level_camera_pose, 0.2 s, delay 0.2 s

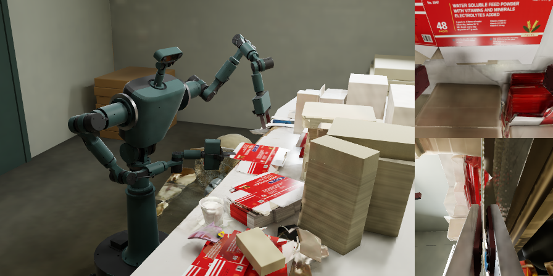R 128 801 1952, 100 3 9, -4 100 2, 2. L 287 637 1958, 23 97 -8, 36 0 93, 86. Base. Camera 831, 0 34 94, 100 0 0
R532700738600503509496600502002 L572659740523597492536500593086 B500500500

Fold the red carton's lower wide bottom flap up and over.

R532705739599506509493600502000 L571666733523597492536499593086
